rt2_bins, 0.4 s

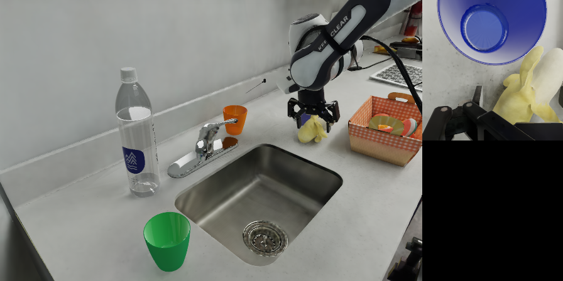R 554 -331 27, -14 -27 -95, -98 -9 17, 88. Camera 276 463 444, 57 -64 -51, -74 -67 0

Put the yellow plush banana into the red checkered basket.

0 128 128 128 127 129 128 129
